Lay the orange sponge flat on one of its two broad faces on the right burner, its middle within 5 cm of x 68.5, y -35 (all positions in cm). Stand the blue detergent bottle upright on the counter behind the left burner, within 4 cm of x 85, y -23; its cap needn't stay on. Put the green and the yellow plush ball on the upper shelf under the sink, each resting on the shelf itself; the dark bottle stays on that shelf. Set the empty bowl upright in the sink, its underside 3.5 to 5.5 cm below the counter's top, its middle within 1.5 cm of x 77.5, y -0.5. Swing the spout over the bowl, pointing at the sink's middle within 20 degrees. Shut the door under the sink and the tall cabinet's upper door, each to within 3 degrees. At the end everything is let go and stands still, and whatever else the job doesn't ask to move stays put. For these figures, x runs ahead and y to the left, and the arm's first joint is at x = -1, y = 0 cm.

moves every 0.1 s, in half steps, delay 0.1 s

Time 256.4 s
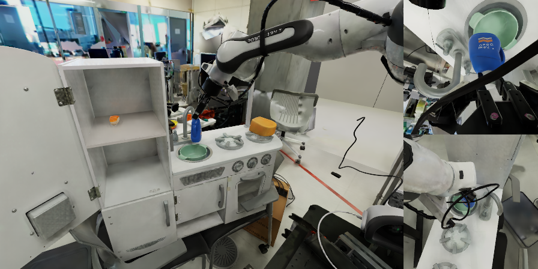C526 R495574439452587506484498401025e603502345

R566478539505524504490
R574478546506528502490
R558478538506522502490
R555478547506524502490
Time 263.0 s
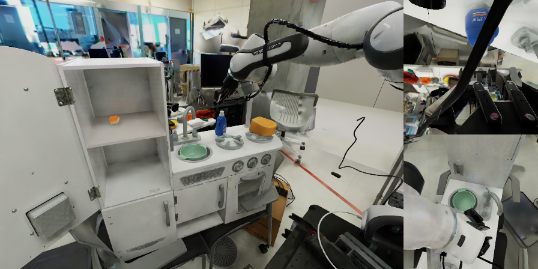C526 R518570477459582540430500428025e600507348

R408486483512522509485
R409490492512518507492
R406490500510516506494
R400490504510514506500
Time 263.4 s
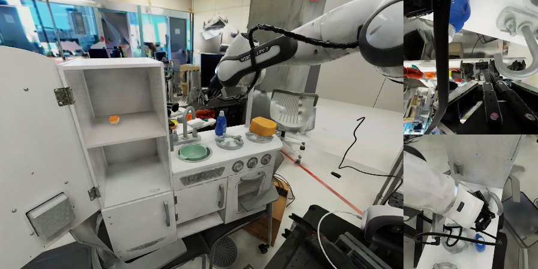C526 R503567472461578548422500437005e592505344

R393490510509512505500
R386494518510510506500
R382510521509508505490
R382524523509508505495
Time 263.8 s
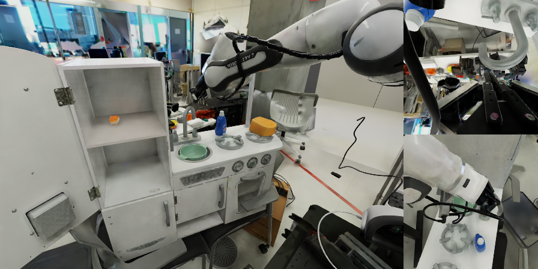C526 R491565470462576552419500441005e585508342

R394532523507506505495
R420552523505504504500
R449570521
R496560522503498499500
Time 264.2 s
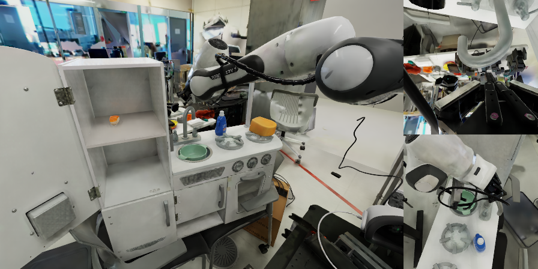C526 R478571471462575555418499443000e577518343

R531540521503492499500
R552518510501484496500
R567512494498478495500
R567510466493472491500
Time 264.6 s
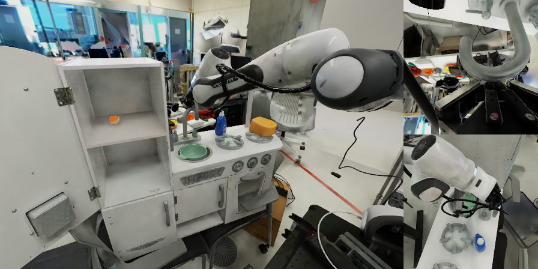C526 R485576474461575554419500441000e580519345

R563510443491470490500
R548510422490470492500
R538510408490470492500
R523510397490470492500
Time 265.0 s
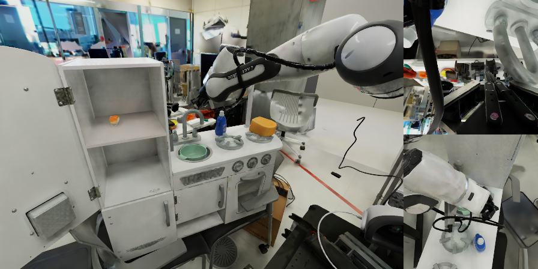C526 R494577470459578547425502433000e588511346

R512508391490470492500
R499506397491472495500
R491504408493474495500
R487502424493478495500e511462477
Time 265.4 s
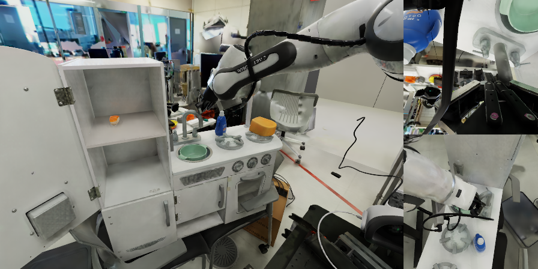C526 R496579455457582538435501424000e595502342

R487500450496484499500e503474482
R485496462496486499500
R482494469496488499500
R479494472496488499500
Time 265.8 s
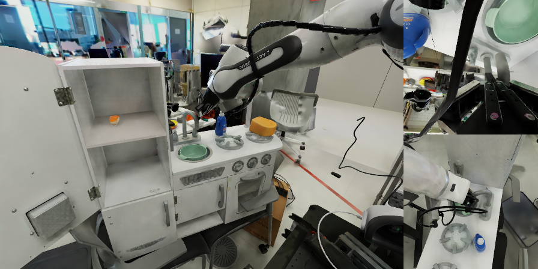C526 R496580449457584534439501421000e596498340

R476494473496488499500
R476494473496488499500
R475494475496488499500
R477494476496490500500
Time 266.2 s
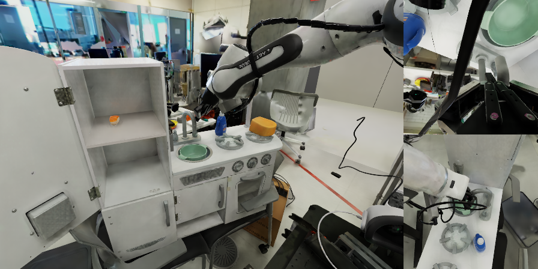C526 R494580446457584532442501418000e596497340

R478492481496490500500
R482492485497492501500
R485490490497494501500
R486490492497494501500
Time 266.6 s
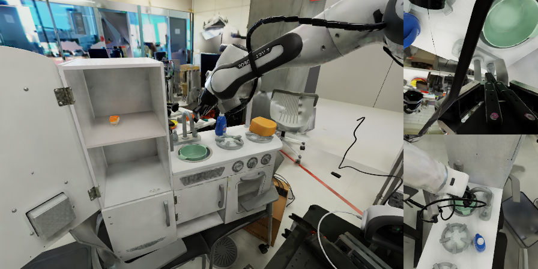C526 R493581444457585530444501417000e596497339

R487490495497494501500
R487490495
R488490498
R489492500
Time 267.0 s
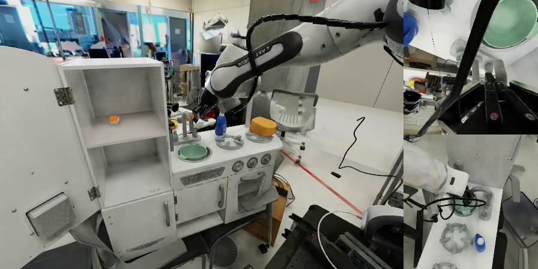C526 R492580443456585529445500416000e596497339

R492494503
R493498506
R495500507
R496502505
